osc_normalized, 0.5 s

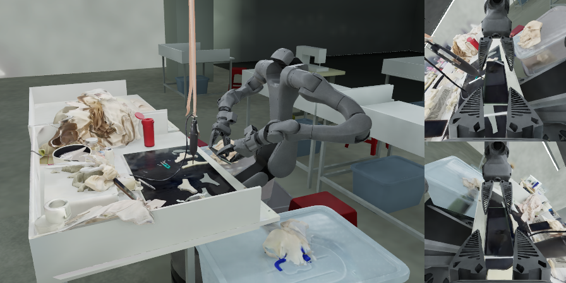R 316 -35 104, 40 71 -58, 82 0 58, 99. L 318 52 102, 41 -71 -58, -82 -1 -57, 74. Camera 958 1626 803, -32 -88 -34, -94 34 0

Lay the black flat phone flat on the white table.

[0.008, 0.007, -0.009, 0.004, 0.001, -0.009, 0.06, 0.000, 0.000, 0.000, 0.000, 0.000, 0.000, 0.46]
